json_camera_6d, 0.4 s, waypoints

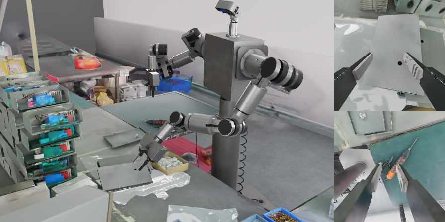R -91 -106 2263, 0 94 35, -36 -33 87, 24. L -138 257 1697, -62 77 11, -46 -48 74, 53. Camera 924, 0 -94 -34
{"right": {"position": [-0.091, -0.106, 2.263], "rotation": [-0.932, 0.130, -0.337, -0.362, -0.327, 0.873], "gripper": 0.024}, "left": {"position": [-0.138, 0.257, 1.697], "rotation": [-0.629, -0.411, -0.660, -0.464, -0.483, 0.743], "gripper": 0.053}}

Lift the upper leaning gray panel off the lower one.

{"right": {"position": [-0.091, -0.106, 2.263], "rotation": [-0.933, 0.130, -0.337, -0.361, -0.327, 0.873], "gripper": 0.024}, "left": {"position": [-0.154, 0.234, 1.745], "rotation": [-0.613, -0.485, -0.623, -0.366, -0.525, 0.769], "gripper": 0.053}}
